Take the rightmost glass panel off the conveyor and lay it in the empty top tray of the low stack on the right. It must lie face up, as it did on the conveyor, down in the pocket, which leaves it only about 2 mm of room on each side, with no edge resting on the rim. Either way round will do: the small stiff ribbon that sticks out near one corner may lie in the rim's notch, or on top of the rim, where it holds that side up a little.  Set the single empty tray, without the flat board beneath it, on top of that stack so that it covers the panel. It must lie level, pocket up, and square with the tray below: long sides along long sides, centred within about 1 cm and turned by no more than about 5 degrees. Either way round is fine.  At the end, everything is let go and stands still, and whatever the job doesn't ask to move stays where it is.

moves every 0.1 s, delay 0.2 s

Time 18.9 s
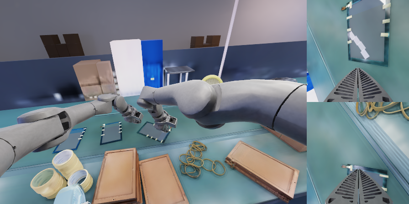C530 R514653410525589539460546421000e534550317 L466652436525583550460556427000e420547318 E500530

R502499500
hold
hold
hold
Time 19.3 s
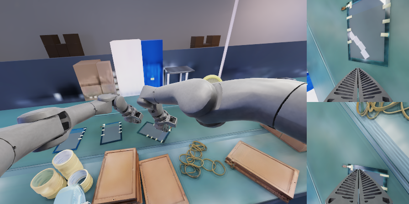C530 R515653410526588539460547421000e534549317 L466652436525583550460556427000e420547318 E500530

hold
hold
R505504498 L500505500
R509508495 L500510500
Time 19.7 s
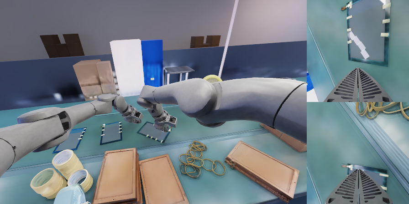C530 R515653410525588539459547421000e535549318 L466652436525583550460556427000e420547318 E500530

R512509496 L500512499
R512510497 L500512500
R508512497 L500512500
R506514497 L501512499
